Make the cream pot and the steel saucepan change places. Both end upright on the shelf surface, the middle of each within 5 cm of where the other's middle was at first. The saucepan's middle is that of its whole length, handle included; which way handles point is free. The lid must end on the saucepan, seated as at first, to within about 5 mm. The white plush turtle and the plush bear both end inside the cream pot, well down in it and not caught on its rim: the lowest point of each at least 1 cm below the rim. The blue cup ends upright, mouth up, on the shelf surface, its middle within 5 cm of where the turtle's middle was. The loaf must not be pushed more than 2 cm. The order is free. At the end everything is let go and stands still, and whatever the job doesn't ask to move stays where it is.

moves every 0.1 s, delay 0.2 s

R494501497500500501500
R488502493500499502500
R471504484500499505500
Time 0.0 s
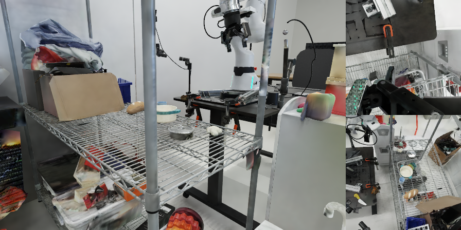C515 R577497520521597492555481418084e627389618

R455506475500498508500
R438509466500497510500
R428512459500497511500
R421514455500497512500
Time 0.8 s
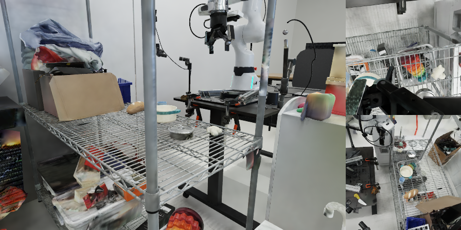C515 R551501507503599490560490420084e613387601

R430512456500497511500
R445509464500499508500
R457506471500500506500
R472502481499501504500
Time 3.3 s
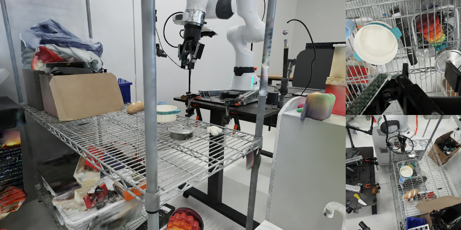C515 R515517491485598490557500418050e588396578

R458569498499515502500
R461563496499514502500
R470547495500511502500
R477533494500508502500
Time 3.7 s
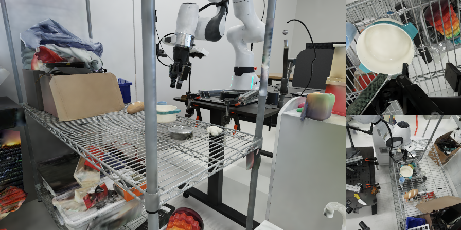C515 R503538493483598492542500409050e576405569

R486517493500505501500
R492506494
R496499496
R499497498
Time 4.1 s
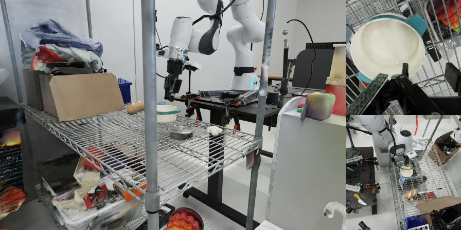C515 R496550493481598493535500406050e570413563

R500498499
hold
hold
hold
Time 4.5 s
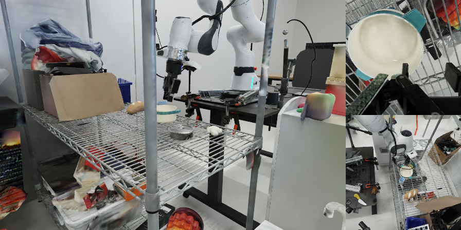C515 R495549492480598493534500406050e570414562

R501499502
R501500502
R501500502
R502500501
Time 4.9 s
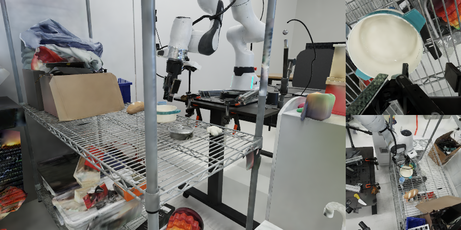C515 R495549492480598493534500406050e571414562

R502500501
R502500501
R502506501
R502512501
R503525500
R502535499
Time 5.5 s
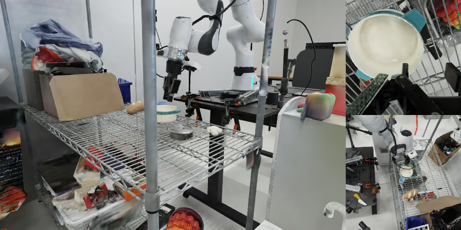C515 R495550492480598493534500406050e570414561

R500537498
R497535495
R494530494
R493526493498500502500
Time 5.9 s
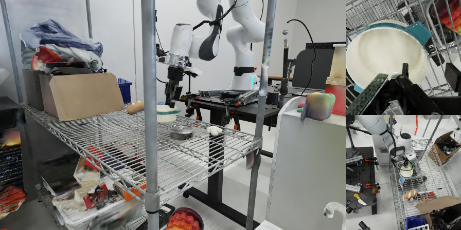C515 R498558493482598495534501406050e569417559

R493523493498500502500
R493521492498500502500
R494515492497500502500
R494509493497500502500
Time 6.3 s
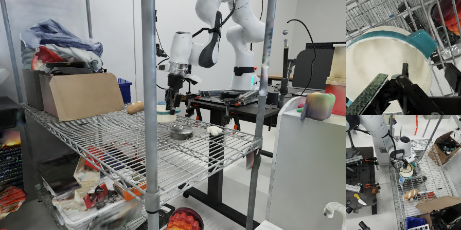C515 R498565494483598496534502406050e567422556

R494505493497500502500
R494502494498500502500
R495501494498500502500
R495502495498500502500
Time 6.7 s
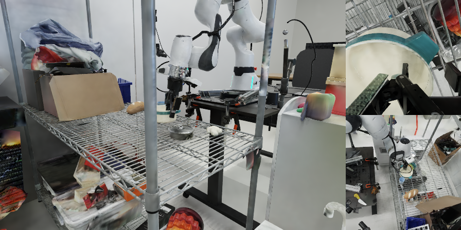C515 R497568493482598495534502406050e566424555

R496503496
R498503497
R499502499
hold
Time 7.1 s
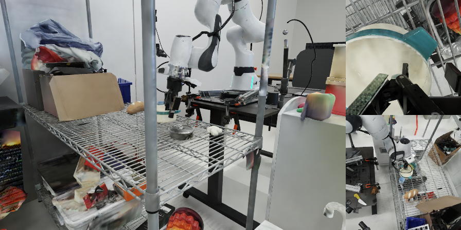C515 R496568492481598494534501406050e566424555

hold
hold
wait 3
R500499501500500500460
R500499501500500500460
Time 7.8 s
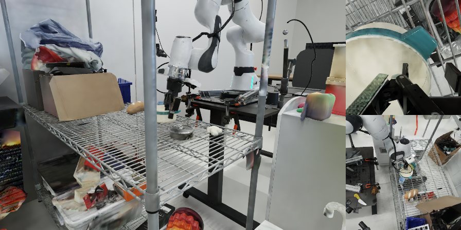C515 R496568492481598493534500406050e565425555

R500499501500500500460
R501499501500500500461
R501499500500500500470
R501499500500500500478
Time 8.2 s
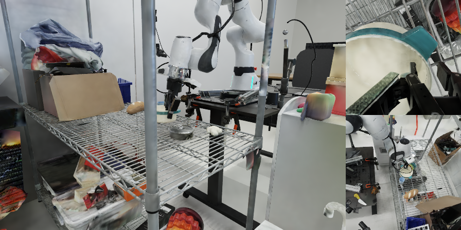C515 R496568492481598493534500406026e565425555

R501499500500500500487
R501499501500500500495
R501495501500500500495
R501490501500500500495
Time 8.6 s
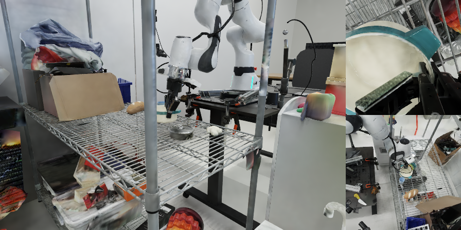C515 R496568492481598493534500406005e566425555

R501479501
R501469501
R502467502
R505470505
R507479507
R509488508502499498495
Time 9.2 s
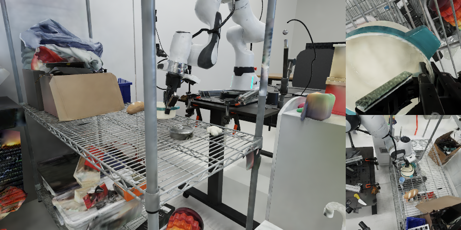C515 R494562490479597491534499406005e567422556

R509494508503499498495
R509497508503499498495
R507497507502499498495
R506496506502499498495
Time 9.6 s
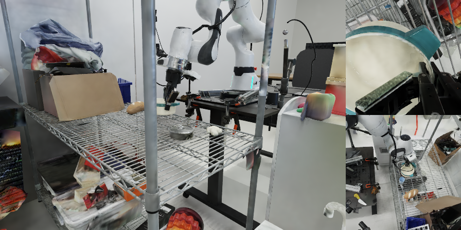C515 R494559490479597491534499406005e568420557

R505495505
R504496504
R503497502
R502499500
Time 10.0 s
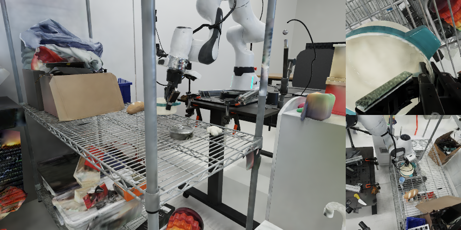C515 R495559491480598493534500406005e568419558

hold
hold
R499502500
R498501500
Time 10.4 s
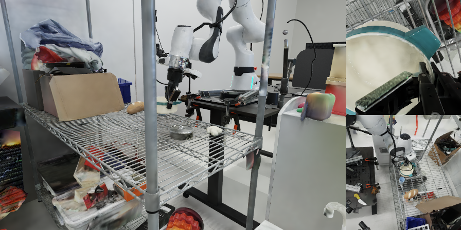C515 R496558492480598493534501406005e569418558

R498501500
R498501499
R499501499
R499501498
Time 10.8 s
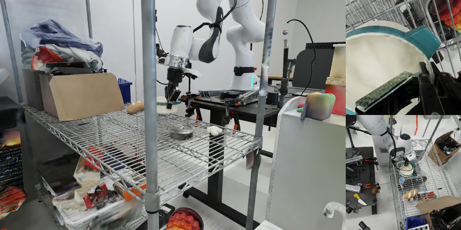C515 R496558492480598493535501406005e569418558

R499501498
R493501497500499500495
R486501496500497500495
R468501494500494500495
R451502491500491500495
R433505488500487500495
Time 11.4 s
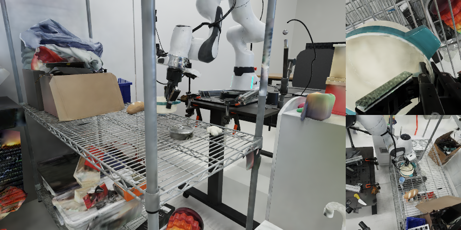C515 R495557492481598493537500407005e567419559

R421508485500484500495
R415512482499483499495
R414515479499483499495
R427524478499485499495
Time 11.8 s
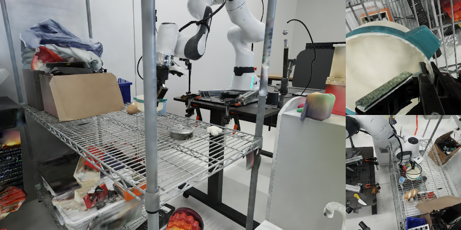C515 R478555491481598491549501413005e560424562

R440531479499487500495
R462536480499491500495
R478536483499494500495
R489531485499497500495
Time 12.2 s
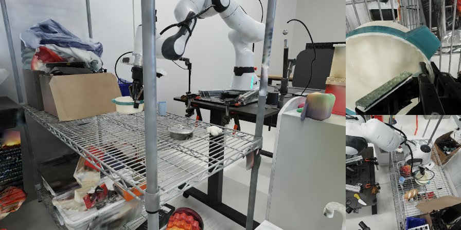C515 R458558490484598488561501421005e549438564

R493525488
R495517491
R495511493
R497507494
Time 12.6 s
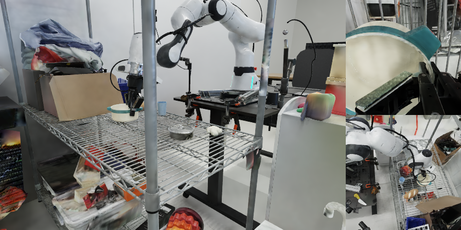C515 R455565487485598487564500423005e546448563

R498506494
R499506494
R499507495
R499507495
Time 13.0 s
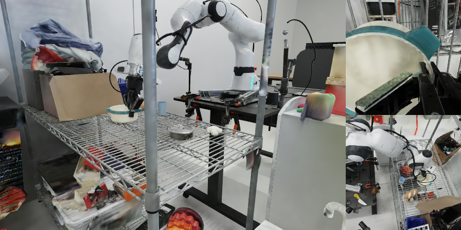C515 R455566487484598487564500423005e546449562

R499505496
R499503497
hold
hold
